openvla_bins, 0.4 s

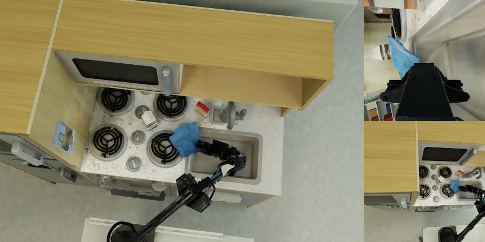R 64 89 1281, -81 -26 52, 37 47 81, 17. Camera 1249, 0 -30 -95

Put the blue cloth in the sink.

130 127 126 130 128 131 0
